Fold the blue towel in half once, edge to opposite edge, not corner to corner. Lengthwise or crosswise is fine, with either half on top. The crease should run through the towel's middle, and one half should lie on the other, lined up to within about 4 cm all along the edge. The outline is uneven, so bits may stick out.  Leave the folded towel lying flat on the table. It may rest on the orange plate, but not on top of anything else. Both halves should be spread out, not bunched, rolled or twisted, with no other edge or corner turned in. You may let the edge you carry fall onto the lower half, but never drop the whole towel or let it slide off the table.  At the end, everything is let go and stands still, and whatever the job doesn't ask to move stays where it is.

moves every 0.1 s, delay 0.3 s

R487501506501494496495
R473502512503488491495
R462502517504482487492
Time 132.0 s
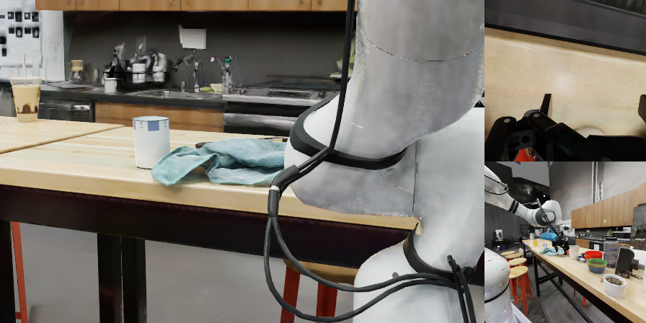C511 R579545523498597524403493522087e545462394

R457503518505479484500
R457502517505479484491
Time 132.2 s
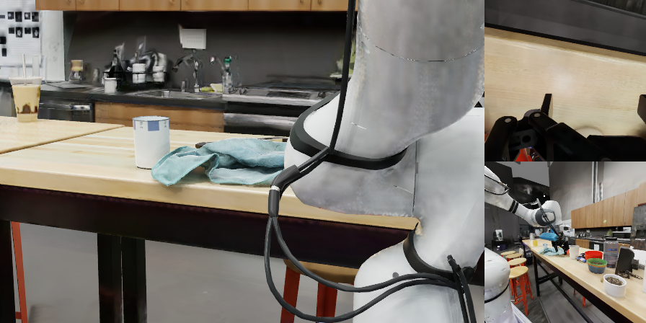C511 R578545523499597524402494520084e545462394

R458501517506479484495
R459501517506479484491
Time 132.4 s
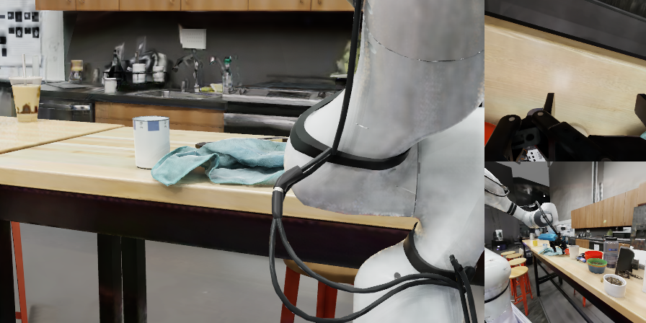C511 R571546526502597525401500511080e545462395

R460501518506478484495
R460501518505478484492
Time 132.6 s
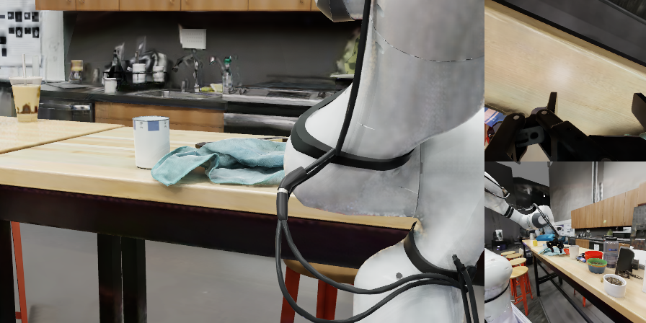C511 R564547529507596527400507500075e546462395

R459502520505478484500
R459503521505478484492
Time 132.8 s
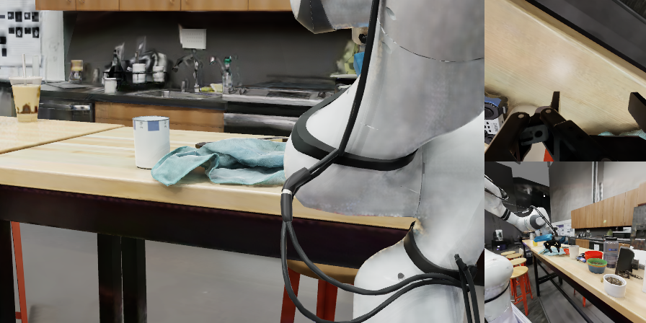C511 R557547531511594531402515490070e546462395

R458503522505478484495
R458504522504478485492
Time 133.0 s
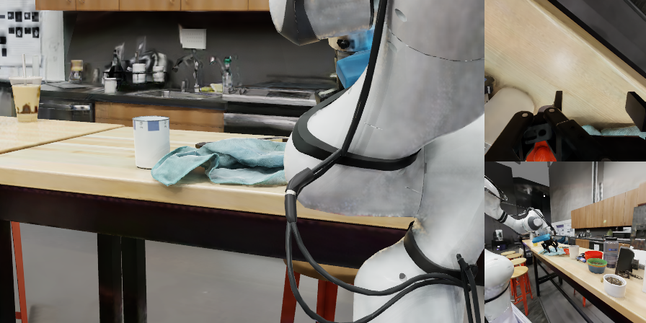C511 R551547534515593535405523480065e545462395

R457503522504479485495
R457502523504479485492
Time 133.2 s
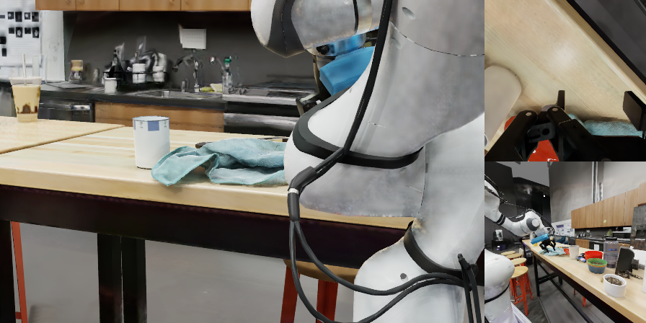C511 R544547537519590539410531471061e545461397

R456501525504479485495
R455500526505479485492
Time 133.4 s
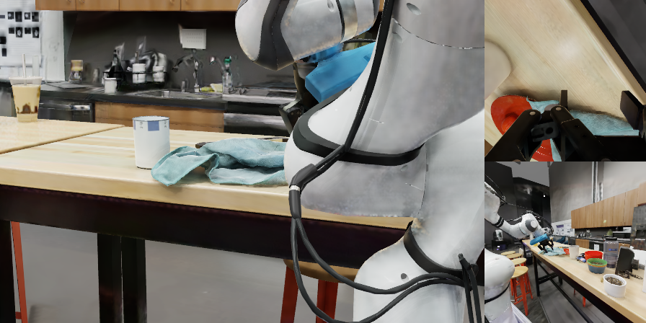C511 R536548539522587544418541460054e543460400

R456500527505480485495
R456500528505480485492
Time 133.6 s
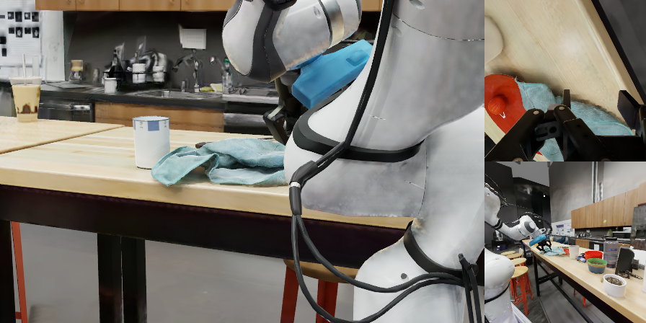C511 R531549541523585547424546454051e542459402

R456500528505481486500
R469500523503487491500
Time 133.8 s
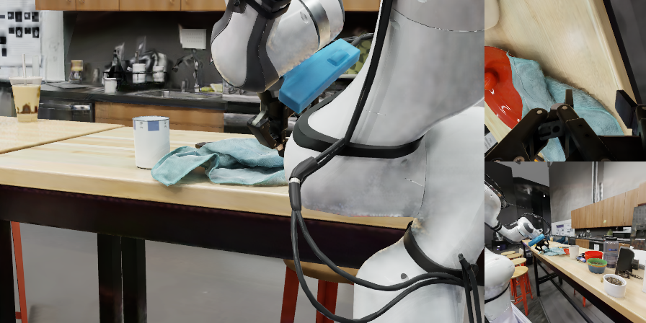C511 R524549544524582552434553446046e540458404

R472500522503488492495
R474499521503488492495
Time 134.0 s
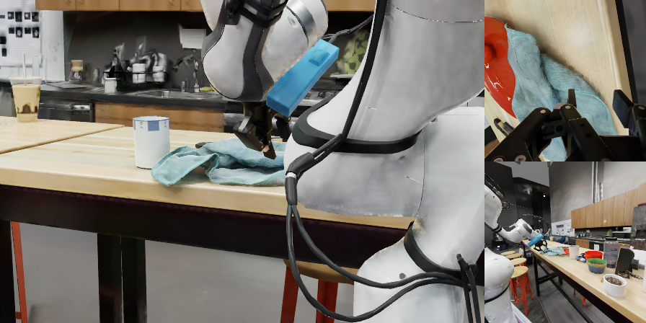C511 R518549546525579556445559441041e538457408

R473498521504488492500
R480499516503492495500
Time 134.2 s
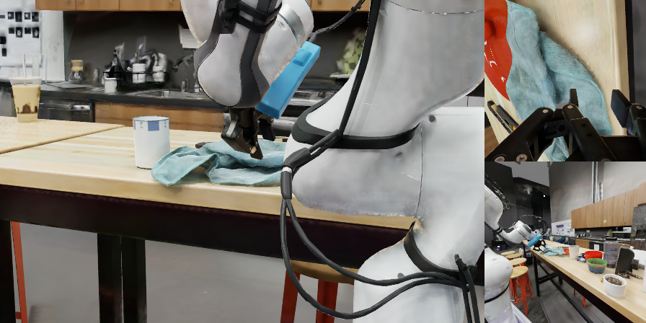C511 R512550549524577559453563438039e536457411

R482498515503493496500
R484498514503494496500
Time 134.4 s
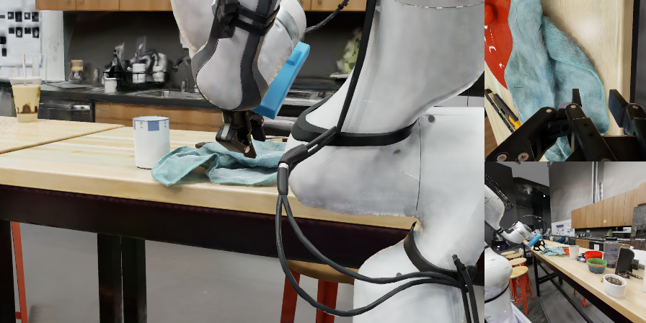C511 R508550551524574562462566435035e535456414

R485497514503494496500
R486498513502495497500
